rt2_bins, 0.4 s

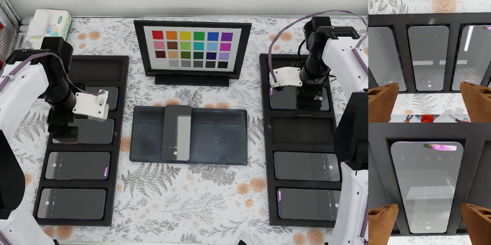R 468 -301 37, 2 0 -100, 100 -2 2, 91. L 357 296 92, -1 -1 -100, -100 0 1, 88. Camera -6 -3 863, 42 3 -91, 2 -100 -2

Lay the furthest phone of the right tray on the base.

0 127 128 121 127 132 128 16 128 128 128 128 128 128 26
